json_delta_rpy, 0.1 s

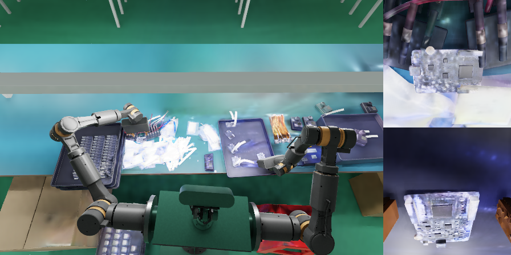R 393 -379 18, 38 13 -92, -31 95 1, 56. L 500 389 61, 0 0 -100, 19 -98 0, 72. Camera -92 40 1170, 51 2 -86, 6 -100 1

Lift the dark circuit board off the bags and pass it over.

{"right": {"position": {"x": -1.0, "y": -0.1, "z": 11.6}, "rotation": {"roll": 0.0, "pitch": -0.2, "yaw": 0.1}, "grip": 0.79}, "left": {"position": {"x": -0.7, "y": 0.0, "z": -11.4}}}
